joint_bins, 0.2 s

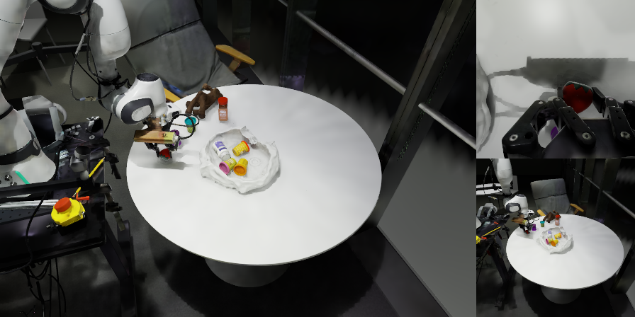R joints 14 38 -1 -142 -18 181 -41, 408 119 27, 0 0 -100, -95 32 0, 43. Camera 452 -835 901, 18 69 -70, 97 -26 0

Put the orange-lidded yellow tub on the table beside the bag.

129 128 128 128 128 129 128 190
